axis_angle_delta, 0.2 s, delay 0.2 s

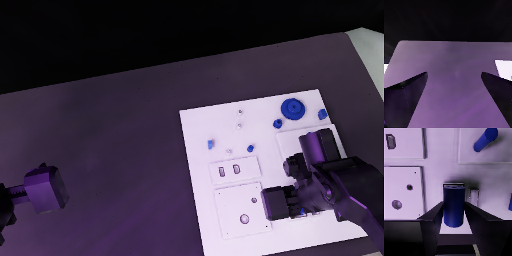R 244 -254 58, 12 0 -99, -4 -100 -1, 29. L 353 245 267, 74 -2 -68, 0 -100 3, 86. Camera 157 -4 754, 40 -8 -91, -21 -98 -1

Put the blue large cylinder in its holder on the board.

right position: 0.0 -0.1 -0.4; rotation: 0.52 -0.81 0.28 0.1; gripper: 0.0
left position: 0.0 0.0 0.0
